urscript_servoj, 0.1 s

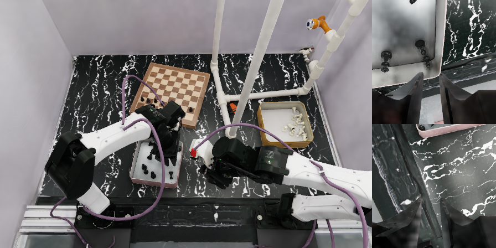R joints 70 61 51 -41 -1 0, 97 -48 167, 21 59 -78, 94 -34 0, 25. L joints -43 90 65 -55 7 -36, 173 82 98, 2 -21 -98, -13 -97 21, 21. Camera -188 22 969, 51 1 -86, 1 -100 -1
servoj([1.2134, 1.0645, 0.8883, -0.7083, -0.0165, -0.0072]) # right
rq_move(185) # right
servoj([-0.7456, 1.5758, 1.1298, -0.9655, 0.1302, -0.6322]) # left
rq_move(197) # left

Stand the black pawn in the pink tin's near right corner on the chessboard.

rq_move(187) # right
servoj([-0.7581, 1.5846, 1.1172, -1.0157, 0.1393, -0.6467]) # left
rq_move(196) # left
